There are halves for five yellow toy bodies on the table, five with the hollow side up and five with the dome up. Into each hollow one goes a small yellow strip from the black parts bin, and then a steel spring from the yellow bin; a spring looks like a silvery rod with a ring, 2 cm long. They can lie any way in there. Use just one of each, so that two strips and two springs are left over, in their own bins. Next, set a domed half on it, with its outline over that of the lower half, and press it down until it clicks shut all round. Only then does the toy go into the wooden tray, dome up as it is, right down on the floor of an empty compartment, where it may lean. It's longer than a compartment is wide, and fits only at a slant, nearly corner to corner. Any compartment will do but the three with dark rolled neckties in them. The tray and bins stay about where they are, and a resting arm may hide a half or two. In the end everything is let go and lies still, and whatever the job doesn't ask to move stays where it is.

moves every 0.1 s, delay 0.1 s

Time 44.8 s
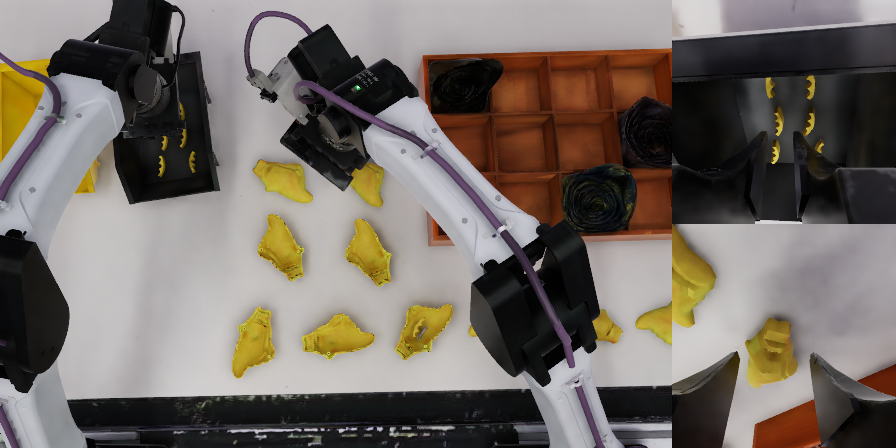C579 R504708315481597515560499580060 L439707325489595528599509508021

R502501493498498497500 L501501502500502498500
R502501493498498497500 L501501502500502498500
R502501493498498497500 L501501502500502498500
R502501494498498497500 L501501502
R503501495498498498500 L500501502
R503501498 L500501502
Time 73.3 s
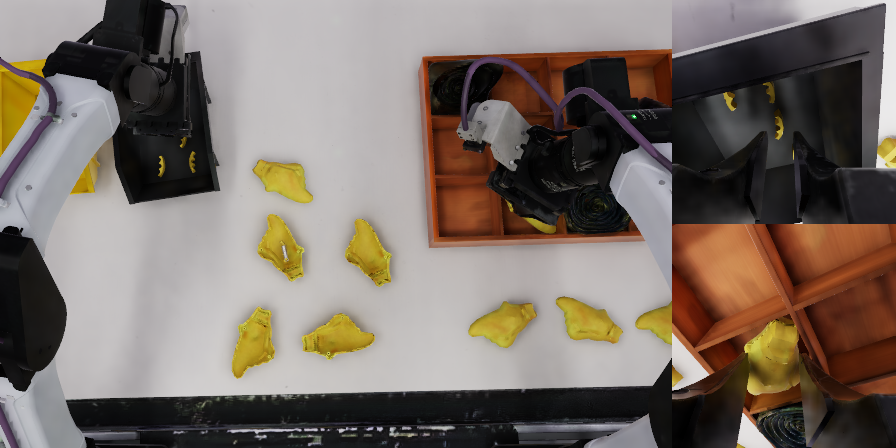C579 R560703301466594508543508590041 L445708326508596528600493495021

L502499501
L501499501
L501499501
L501499501
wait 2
L500507499498500500500
L500514498496500501500
L499519496495500501500
L499522494494500501500
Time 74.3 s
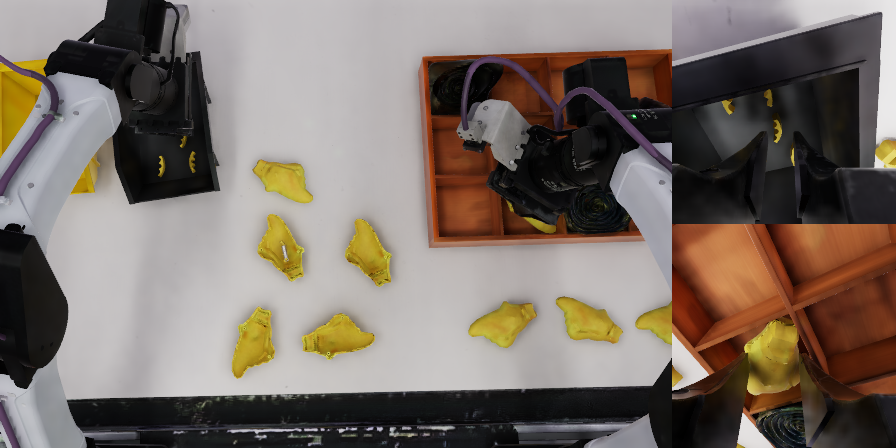C579 R560703301466594508543507590041 L446709327509596527600492494021

L498518492494500501500
L499515493495500501500
R500502499500500500514 L499512494496500501479
R499503498500500500508 L499511494496500501479
R499503498500500500508 L499511493496500500488
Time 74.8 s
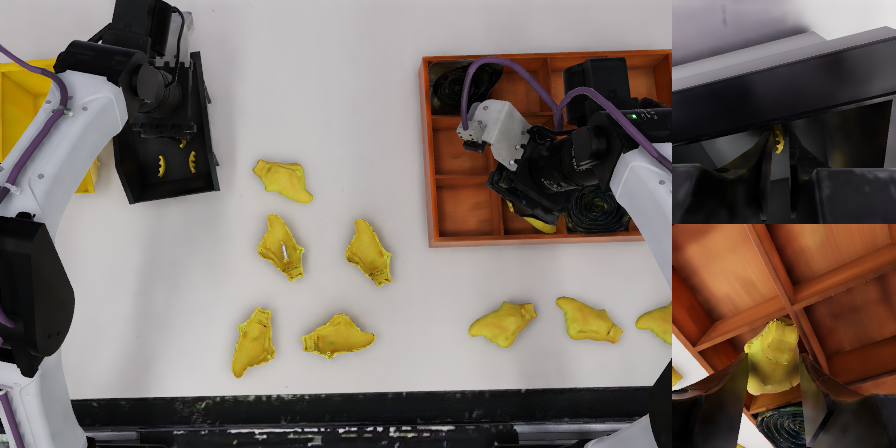C579 R560703301466594508543508590046 L445712326508597524600493495009

R499503499 L500511493496499500495
R499497501502500500500 L501496497500500499495
R499491502504500500500 L502482500504500498495
R499490502505500500500 L501480501504500498495
R499483503507500500500 L502467503507500498495
R499475504510500500500 L503453505511500497495
R498468503512499500500 L502439506514500496495
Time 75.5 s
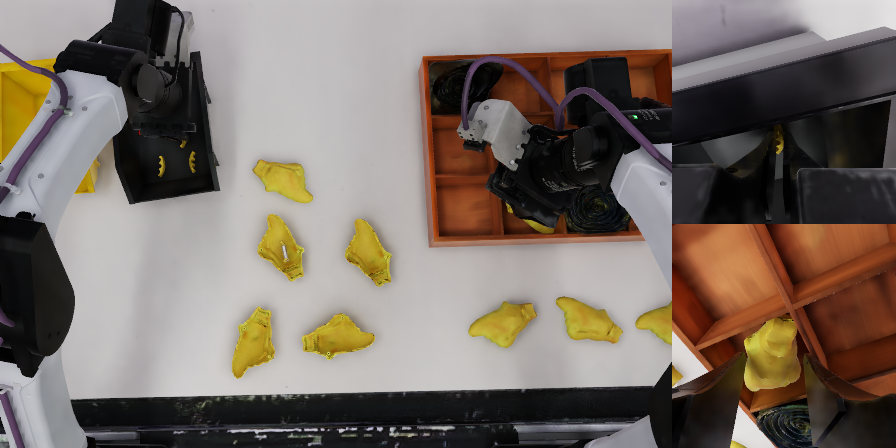C579 R561702301466594509543507590049 L446712326508597524600493494006

R498465501513497500500 L502430507516500496495
R497469495512493499500 L502431503516500496495
R496475488511489497500 L503437498515501496495
R494484482509486496510 L507445488513503497495
R494489479508483494510 L512451479512505498495
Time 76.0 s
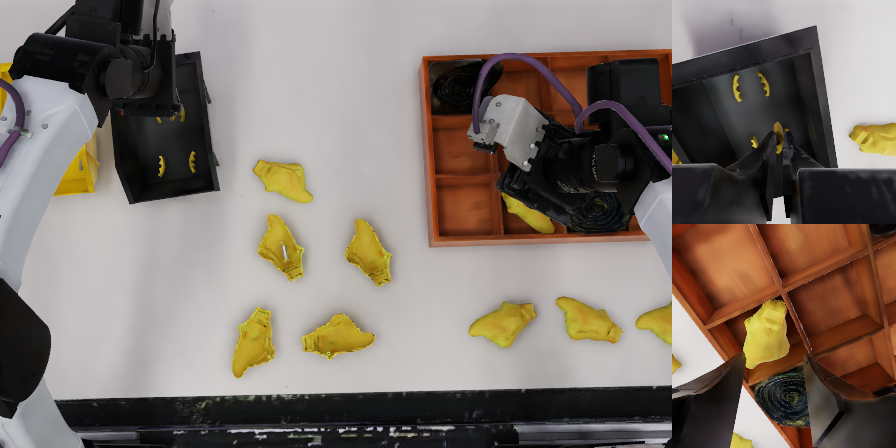C579 R561690301466591522540493592050 L446691329512591541599490493006

R492493478507481494508 L519464469510509499495
R492496478506480493500 L526473465509512499495
R494499477505481493500 L527485464508513500495
R494501477505481493500 L527492465507513501495
R494503476505480493500 L526496466506513501495
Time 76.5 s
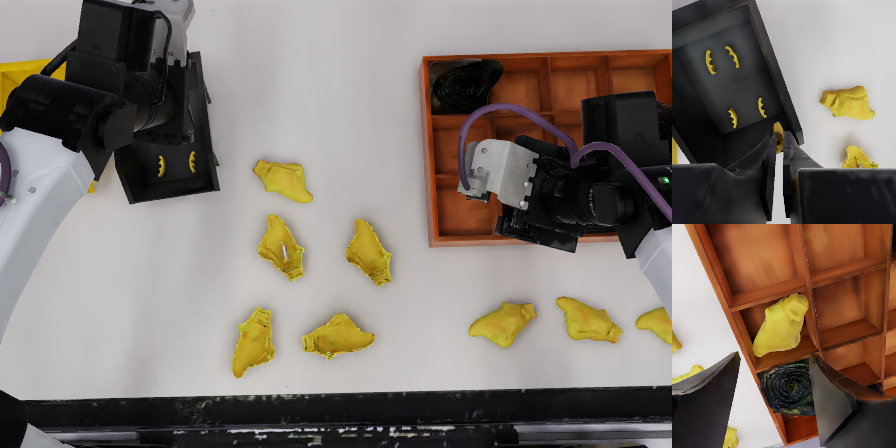C579 R559688294467592522521484596059 L455682318518587545598490481006

R494503476505480493500 L526497467505513501495
R494504477505480493500 L525498467505513501495
R494504478505480492500 L525498467505513501495
R494504477503480492500 L524499465505513501495
R494505477502480492500 L524499465505513501495
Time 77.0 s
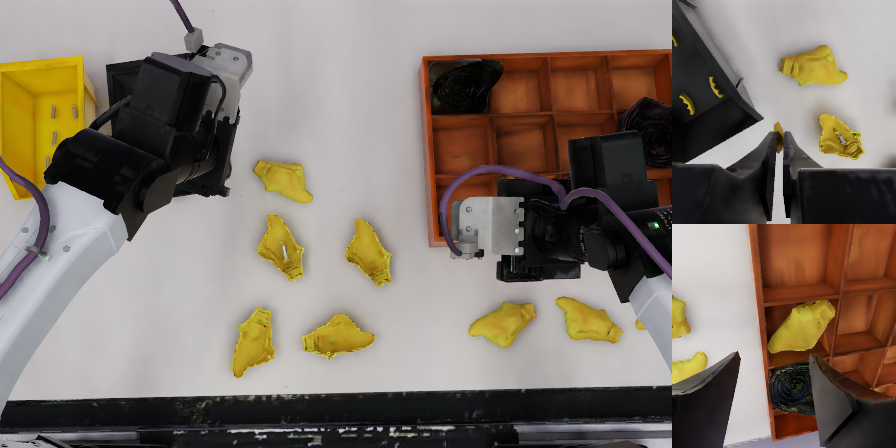C579 R558689286469593521499478598059 L467685304524588542593491464006

R495505476501480493500 L523500466505513501495
R496506473500480493500 L523500466504512501495
R496507472499480493500 L522501467504512502495
R495507471499480492500 L521502466504512502495
R495509470498480492500 L521502465504512502495
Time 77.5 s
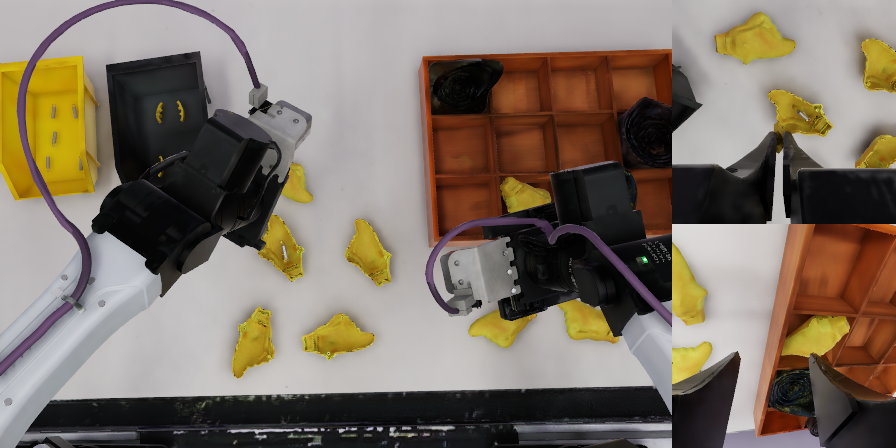C579 R556690279472595517477477595059 L479687291530588536585492448006

R496511469498480492500 L520503465503511502495
R498515469497480493500 L520502466503511502495
R499517469496480493500 L519502466503511501495
R500521470495482493500 L518504465503511502495
R499524472494483493500 L518504465503510502495
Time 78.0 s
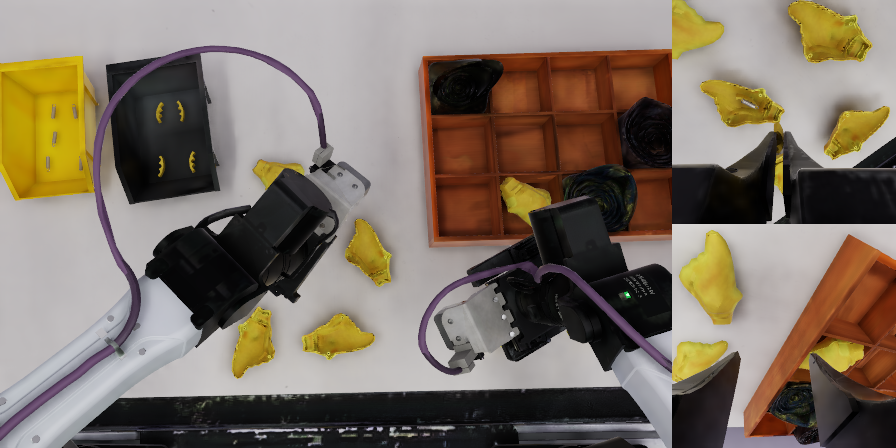C579 R555693270477597510456481588059 L490690276534590529575493434006

R500527474493486494500 L519505465503510502495
R501528478493488495500 L518507466502510503495
R501521485495491497500 L509507478501506502495
R501522489496493497500 L506512481500504504495
R500521491496494498500 L504516484500503505495
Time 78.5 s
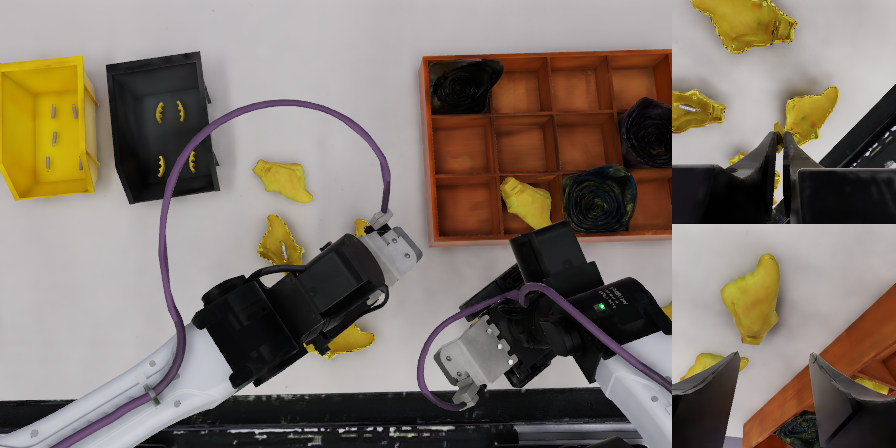C579 R556701263482598500444490582059 L499691263537590523562495422006

R500522491495495498500 L505519482500504506495
R500518492496496498500 L504514485500503505495
R499516493497497498500 L501513490500501504495
R500514492497497498500 L498512496500499504495
R500515491496497498500 L498513496500499504495
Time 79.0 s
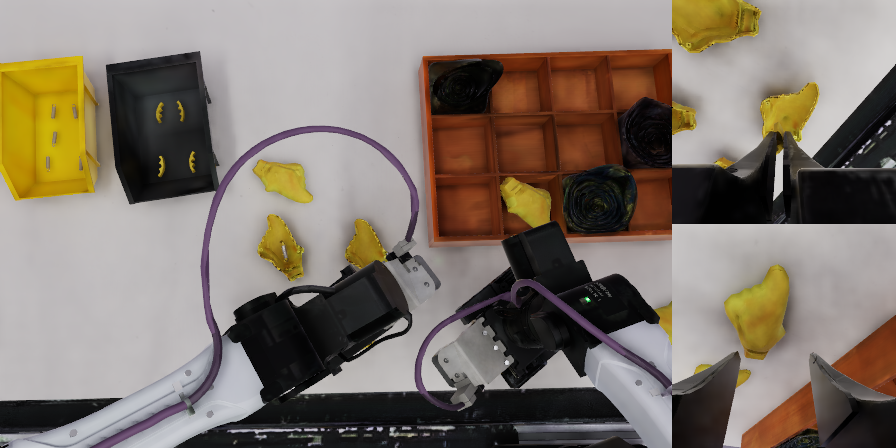C579 R556706262484599497442493581059 L502696258533593519558496418006

R501515491496497498500 L498512497500499504495
R501514491496497499500 L499511496501500504495
R501513491497497499500 L499509497501500503495
R501512491497498499500 L499508497501500503495
R501512491497498499500 L499507498
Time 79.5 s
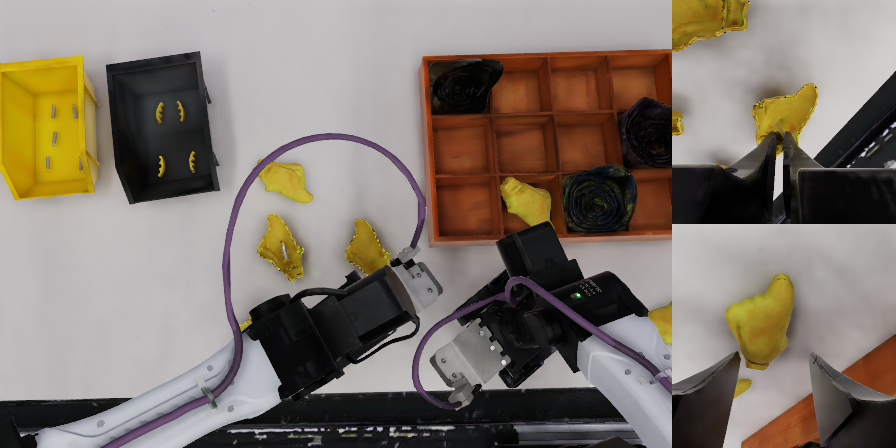C579 R556709262484599495442495581059 L502701256529594516557497418006

R500510492497498499500 L499505499
R500509492497498499500 L499503500
R501507492497498499500 L499501501
R501506492497498499500 L498501502
R501506491497498499500 L498501501
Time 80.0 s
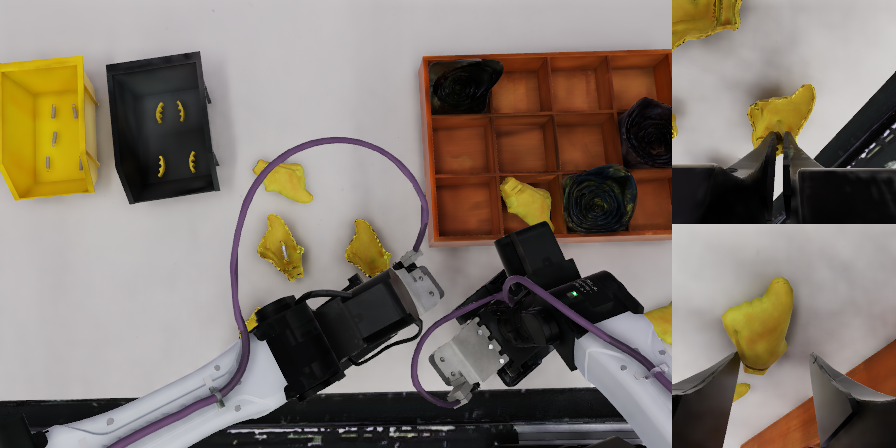C579 R556710262485599494442495581059 L502702255528595515556497417006

R501506491497498499500 L498501501
R501505492498498499500 L498501500
R500504494 L497502500
R499502497 L497502499
L497501499
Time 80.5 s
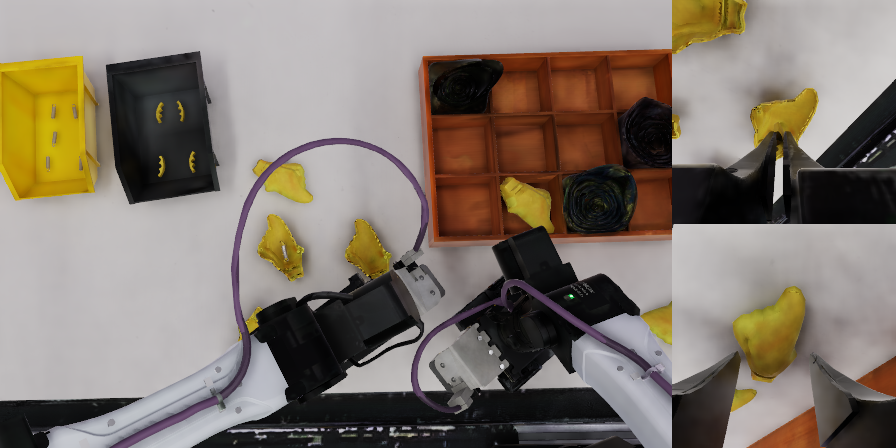C579 R556711260485599492441498581059 L502702256528594518557499418006

hold
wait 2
R501501500499500500500 L498505499499500502495
R501502498498500500500 L497511498498500504495
R501504497497500499500 L497513497497500505495
R502504497497500499500 L496516497497500506495
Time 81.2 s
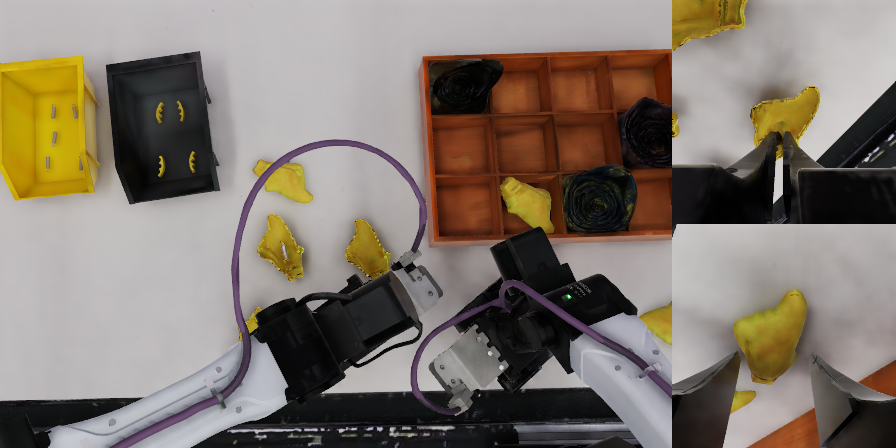C579 R556712260486599491440499580059 L501703256527595518557499418006

R502504496496500499500 L496513497497500505514
R502504496496501499500 L497508498498500503507
R501502497497501500460 L498504498499500502506
R501502497498501500460 L498504498
R502502496497501499460 L498504498
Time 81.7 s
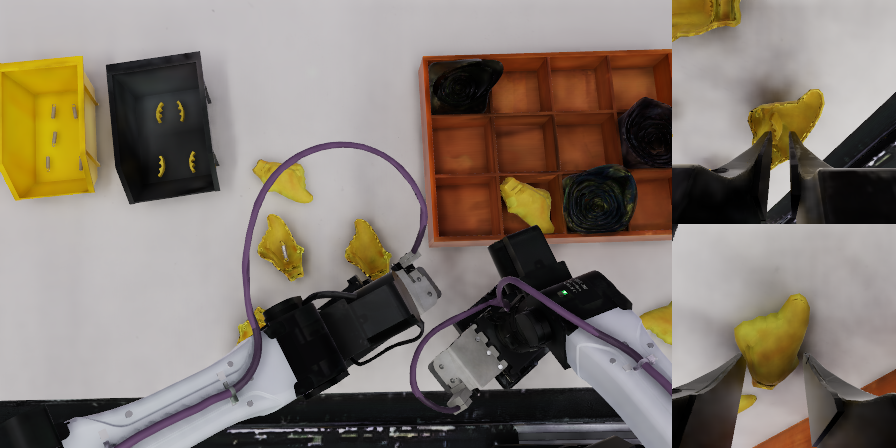C579 R556713260487599490440500580046 L501706255524596516558499418013

R502502496497501499460 L498504498
R502502496497501500460 L498504499
R502502496497501500460 L498504499
R502502496497501500490 L500493500500500499500
R501502496 L502482502502500496500
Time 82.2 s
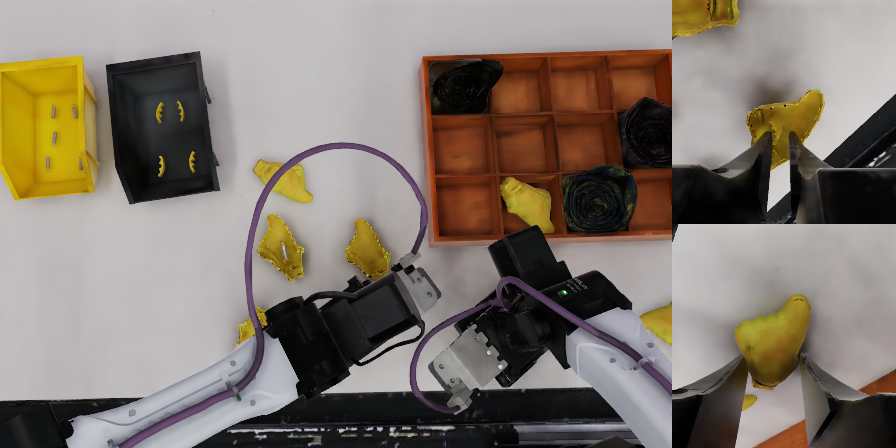C579 R556713259487599490440500580043 L501707255523596516558499418013

R501502496 L497471510504498492500
R501502496 L491460517506496489500
R500494499500500500490 L481458525507493488505
R498486502503500501490 L473463532508491490505
R496480504504501502490 L468474534507491493500
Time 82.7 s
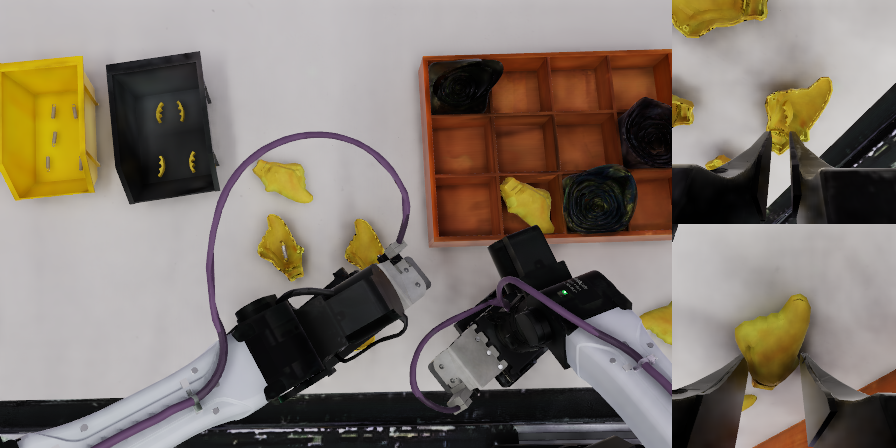C579 R556713259487599490440500580043 L498699259529593521562498421016

R494474507506503503490 L466483533506492496500
R487471511506506503490 L466486533506493497500
R481471513506510504490 L466485534507493496500
R476475513504513505490 L467483534508493496500
R475478512504516505490 L467483534508493496500
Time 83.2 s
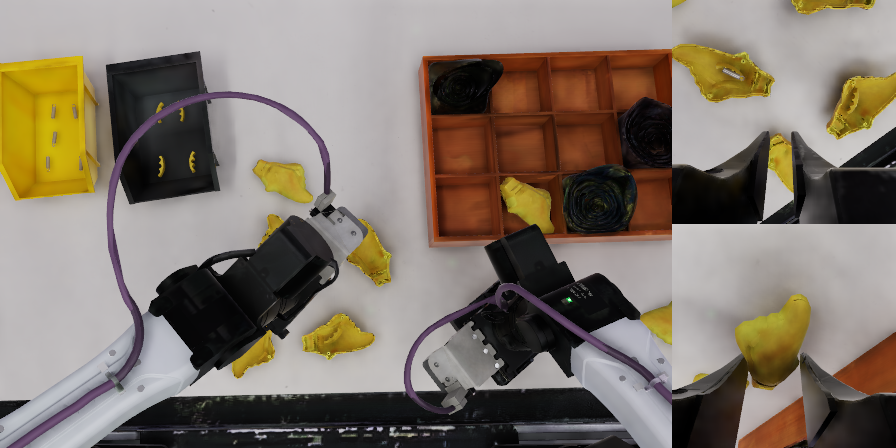C579 R553707262485599495442495581043 L483695270527592529573500431018

R473480512503518506490 L469482535509493497500
R471482513502519506490 L468484535509493497500
R469484515502520507490 L467484534509493498500
R468486515501521507490 L466484534509493498500
R467487516501522508490 L466483535509493498500
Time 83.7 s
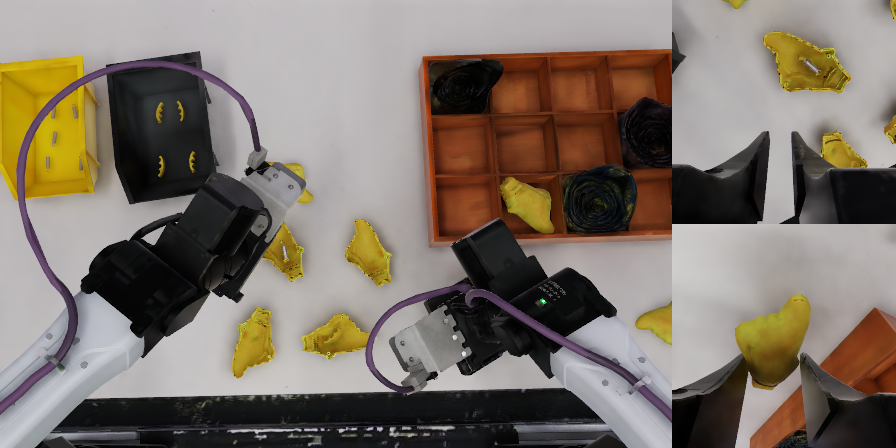C579 R544702264482598499455493589043 L469692280523590537581503442018

R466487517502522508490 L466483535509494499500
R464487518502522509490 L466483535509494499500
R463487518502521509490 L467481535509494499500
R463487519502522509490 L467479537509493499500
R463486520502522508490 L468477539510493500500
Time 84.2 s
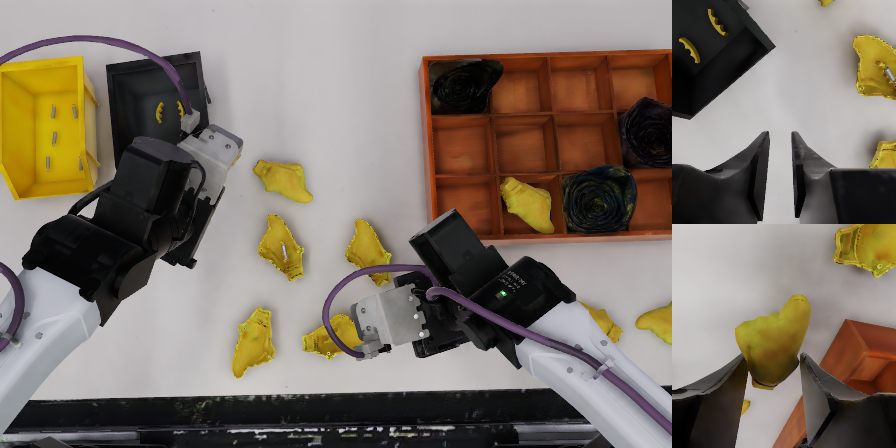C579 R534701266478598502475493597043 L453691289515589542588507453018

R463486520502522508490 L468475542510493500500
R464486520501522507490 L468477542509494500500
R464486520501522506490 L466480541508493501500
R465486519501523506490 L465481539507493502500
R465486519501523506490 L465480538507493502500
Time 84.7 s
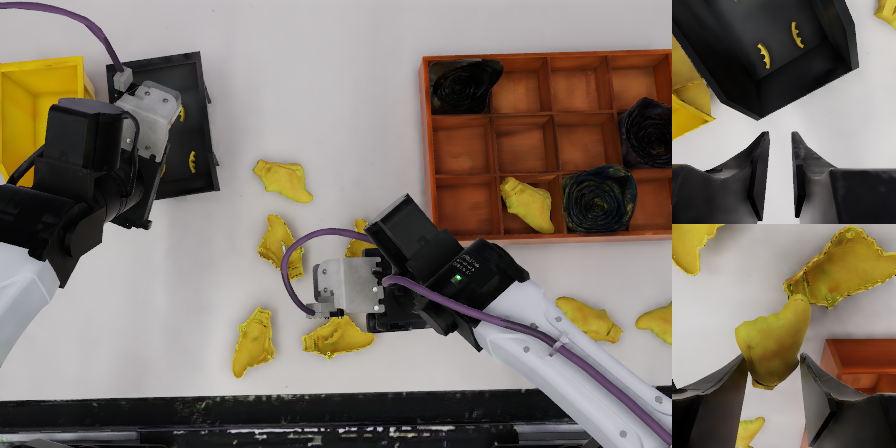C579 R524700269476597504495495600043 L440688299509588547593510465018

R466486518501523506490 L464479538507493502500
R465486519501523505490 L462480537506493502500
R465486518501522505490 L461481535505492502500
R466486517500522505490 L461481534504492502500
R468487516500522504490 L461482533503492502500
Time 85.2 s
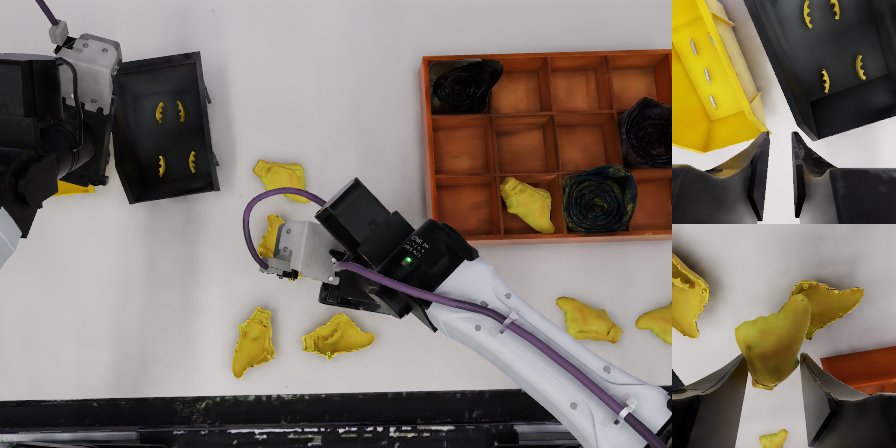C579 R511698274475597508520497598043 L425685312500586551597512478018

R469487516500523504490 L460482532503492503500
R469487515500523504490 L460484531503492503500
R469487514500523504490 L459489530501492503500
R469486514500522503490 L459494530499492502500
R469487515500522503490 L462505527496493502500
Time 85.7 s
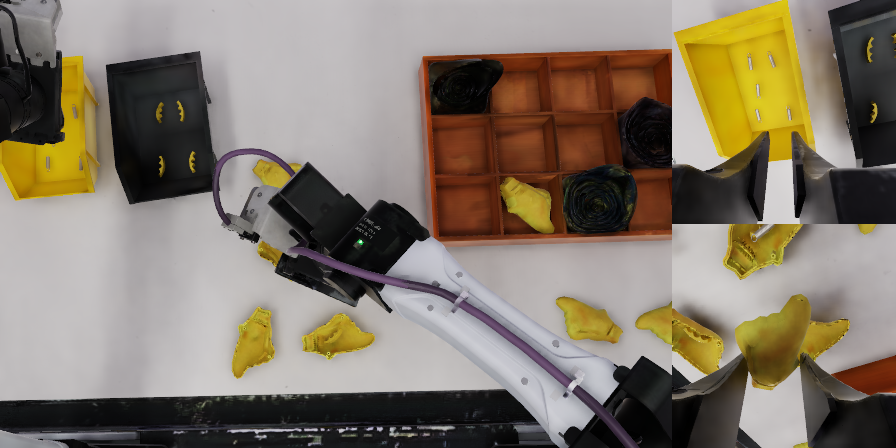C579 R500697277475596511541500591043 L411683322493586551599514491018

R469487514500522503490 L467516523494493502500
R471489513500523502490 L477527513492496501500
R472490513500523502490 L484532508490498501500
R473492513500521501490 L490531503491499500500
R477494512500519501490 L492524502493500500500
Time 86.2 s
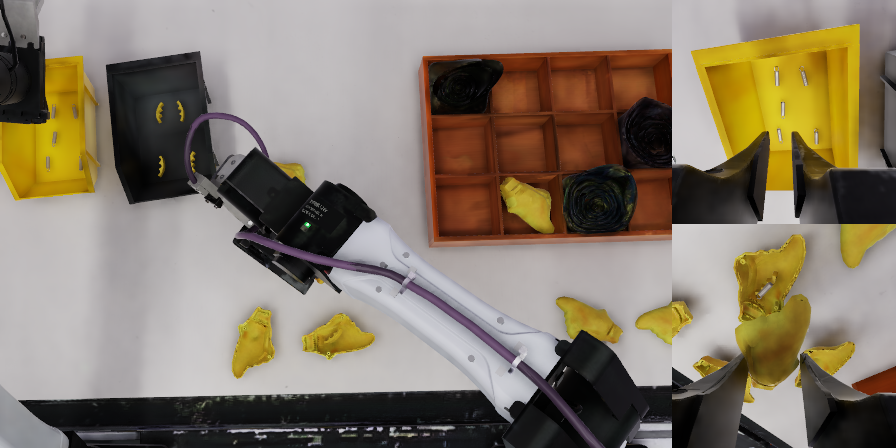C579 R489696281478597514560502580043 L402695328489591539599513496018

R481495510500517501490 L493518502495500500500
R488494507501513501490 L493506503
R491495506501510501490 L493504504499500501500
R492495507501508501490 L493502504
R492496508502507501490 L493503504500500501500
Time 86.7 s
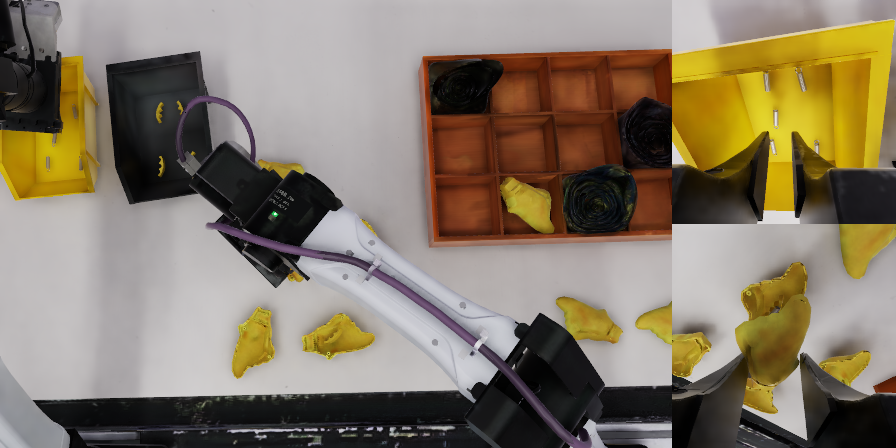C579 R484697282482597514571503570043 L402704327490595531599512495018

R492497508502506500490 L493504504499500501500
R493497506502505500490 L493506504
R492496507502505501490 L493505504499500500500
R492495507503504501490 L493502505
R492495507503504501490 L494501505500500500500
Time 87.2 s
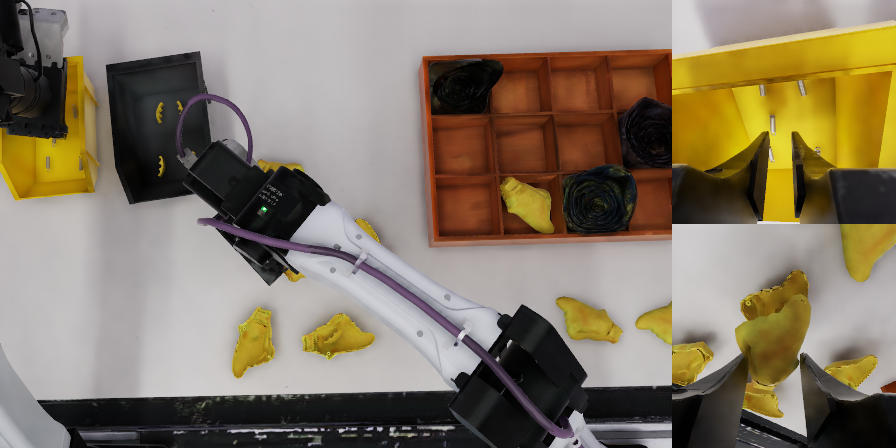C579 R483700282484598513574503568043 L402708326490596527599512495018

R492494507503504502490 L494498506
R493493507503503502490 L493496506
R494492507503503502490 L493493507
R494491507504503502490 L494491507
R494491507504503502490 L494491507
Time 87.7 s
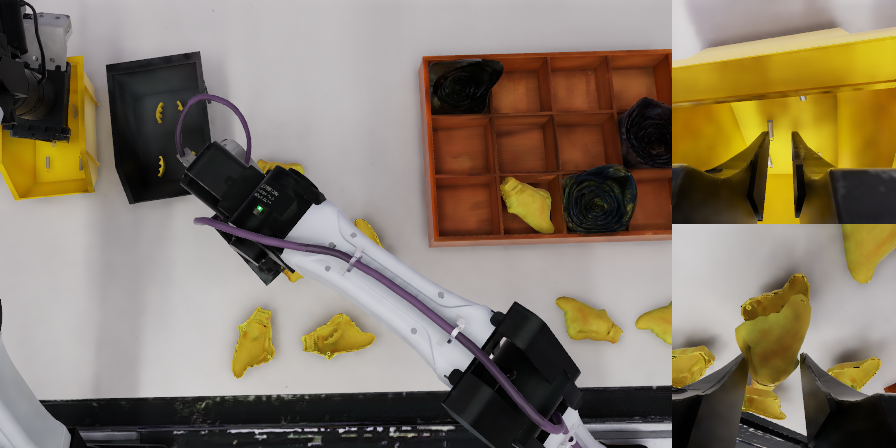C579 R483701282486598513575502566043 L402711325490596525599511495018

R494491507504503502490 L494492506
R495492506503502502490 L494493505
R496494505502501502490 L496496502
R498497502 L498498500
L500500500
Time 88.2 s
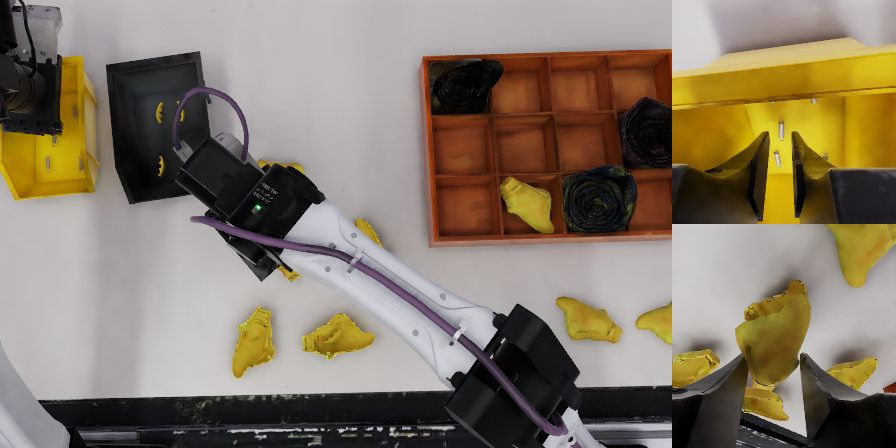C579 R481699284484598516576502565043 L400709327490596527599512496018

hold
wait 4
R500506500500499499490 L501503499
R501513500500498497490 L502506499499501500500
R502518499499498496490 L502508498
R503522498498498496490 L503511498498501500500
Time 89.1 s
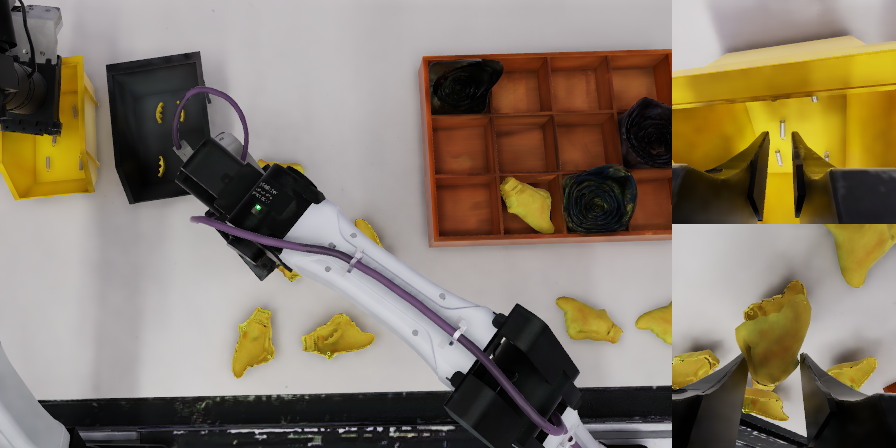C579 R482699284485598516576501565043 L400709327490596527599512495018

R503522498498498496490 L503512497497501500500
R503520498499498497490 L503513497
R503517498499498498490 L503510498
R504518496499498497490 L503506499
R505518495498498496490 L502505499
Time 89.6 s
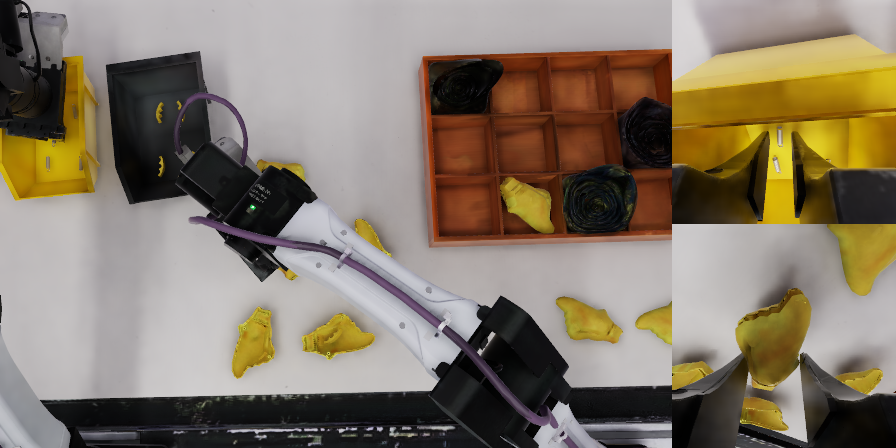C579 R482704284487598515576501565043 L400712326490597524599512494018

R506520495497498496490 L502505499
R507521494497498495490 L502505499499500500500
R508520494497498496490 L502505499
R508520494497498496490 L502505499
R508519493496498496490 L502505499
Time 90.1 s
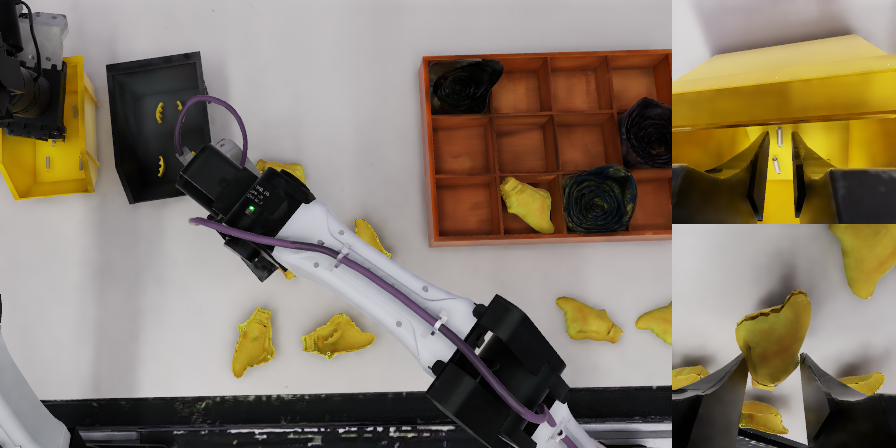C579 R482705284487598515576500565043 L400712326490597524599512494018

R508517493496498495490 L502505499
R507515494497498496490 L502505499
R507515494497498496490 L502504499
R507515494497498496490 L502504499
R507514494497499496490 L502504499
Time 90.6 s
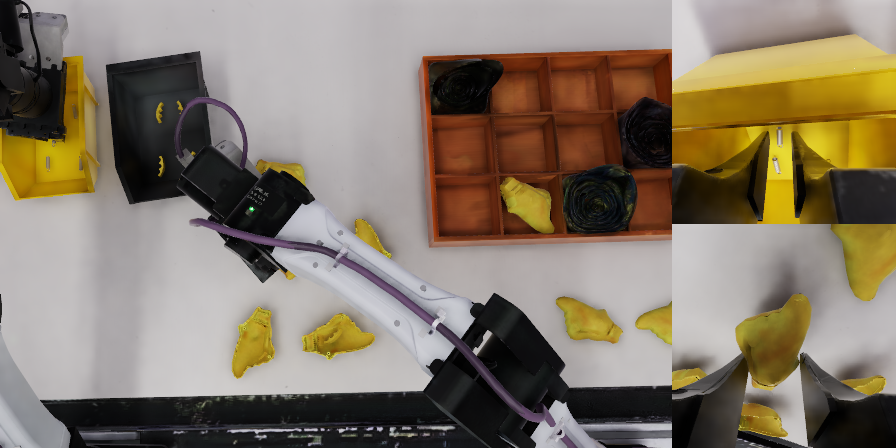C579 R482706284488598515576500565043 L400712326490597524599512494018

R507514494497499496490 L502504499
R507514494497499496490 L501504499
R507514494497499496490 L501504499
R507514494497499496490 L501504499
R507514494497499496490 L501504499
R507514494497499496490 L501504499
R507514494497500496490 L501504499
R507514494497500496490 L501504499
R507514494497500496490 L501504499
R507514494497500496490 L501504499
R507514494497500496490 L501504499
R503500498499500499490 L501505499
R499486502502500503490 L502507498499501499500
R498484502503500503490 L502508498
R497473503504500505490 L502508498499501499482
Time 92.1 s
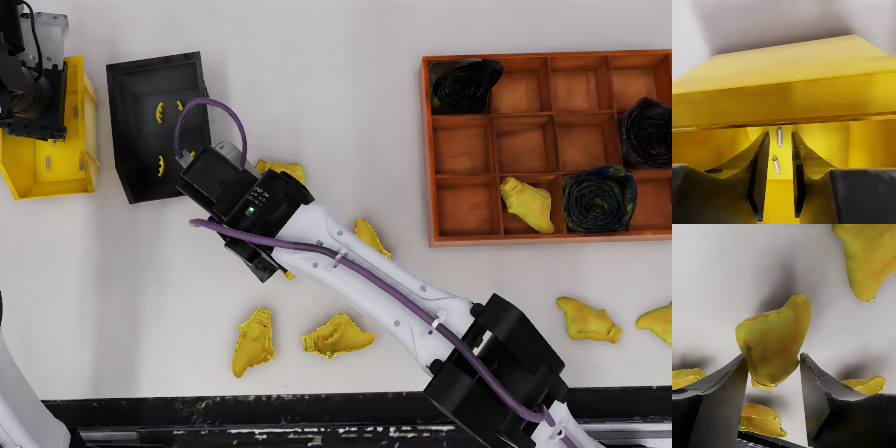C579 R482706284488598515575500566043 L400712326489597524599512494018

R496462504506500507490 L502508498499501499482
R497451505508501510490 L500507498499500500490
R498439507510501512490 L498507498
R505433511512504513490 L497493501502500500500
R510432516513506514490 L496479504506500501500
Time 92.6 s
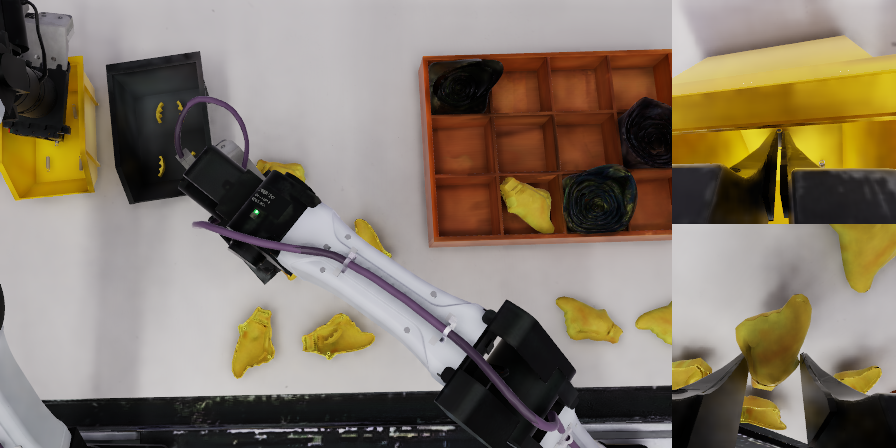C579 R482701283485597517575500566043 L401712326490597524599512493004

R519442519511508513490 L496465506509499501497
R526450524510511511490 L497452509513500501497
R531458527510513510490 L497438510516500501497
R531461526510513510490 L496424511519500502497
R520465519509509509490 L497429511518500501497
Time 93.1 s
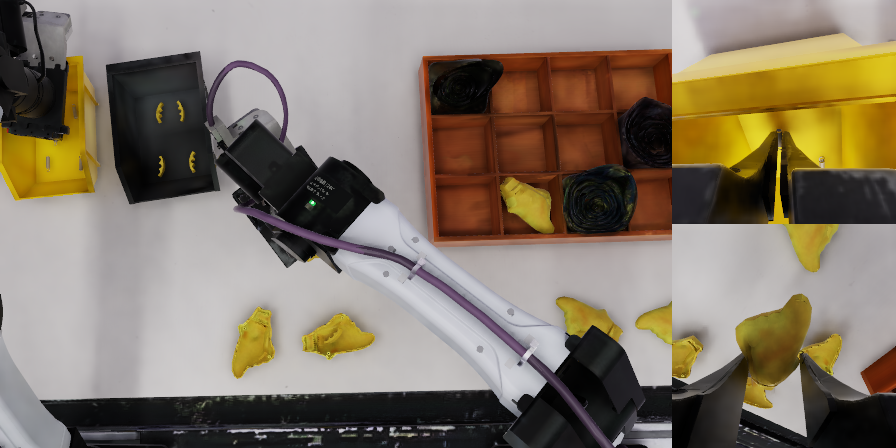C579 R491690288479595525580502560043 L401709326490596527599512494004

R518464520509510509490 L497427509518500501497
R520465522510511509490 L498430506517500501497
R527467523509513509490 L503429500517501501497
R534465525510514509490 L507424495519502501497
R534462527511515509490 L516427487519504501497
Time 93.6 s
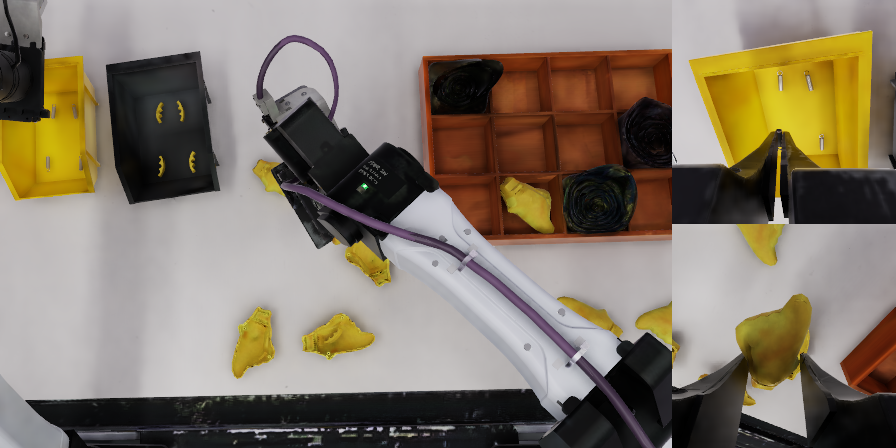C579 R499687293480594529585503553043 L401696329488592538599515495004

R532462526512514509490 L524433482519507500497
R531463525511514508490 L533446479516509499497
R532465525511514508490 L536456478514510499497
R533466525511514507490 L536465478513511498497
R534466524511514507490 L537471477512511498497
